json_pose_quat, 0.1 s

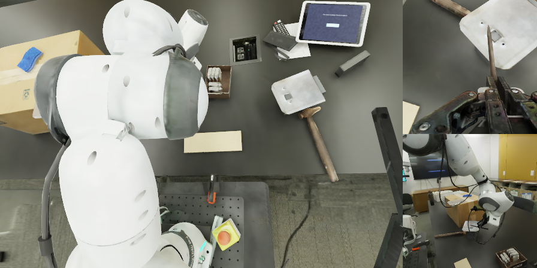R 573 130 186, -21 59 -78, 95 31 -2, 10. Camera 147 -203 954, 28 20 -94, 3 -98 -20
{"arm": {"position": [0.573, 0.130, 0.186], "rotation": [0.275, -0.555, -0.762, -0.189], "gripper": 0.010}}

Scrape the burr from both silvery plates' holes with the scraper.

{"arm": {"position": [0.582, 0.132, 0.173], "rotation": [0.261, -0.558, -0.765, -0.190], "gripper": 0.000}}
